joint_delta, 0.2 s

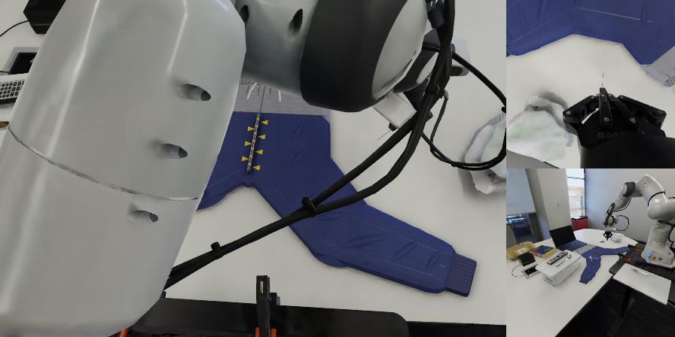R joints -29 56 0 -94 2 150 15, 574 -322 72, 0 2 -100, 74 68 2, 1. Camera 4 -199 850, 51 16 -85, 9 -99 -13

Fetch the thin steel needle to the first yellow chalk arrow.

R600409460316557592697499
